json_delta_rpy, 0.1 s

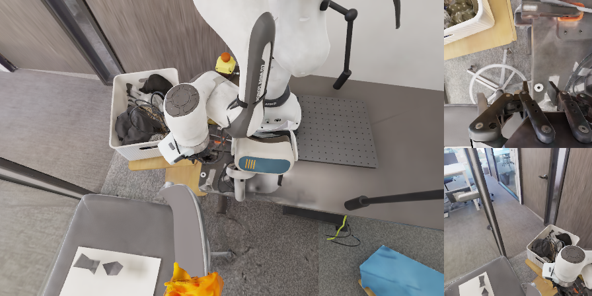R 190 257 265, 1 0 -100, -100 -1 -1, 36. Camera 72 482 935, 7 -39 -92, -99 -17 0

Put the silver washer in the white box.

{"arm": {"position": {"x": -1.8, "y": 2.0, "z": -4.6}, "grip": 0.41}}
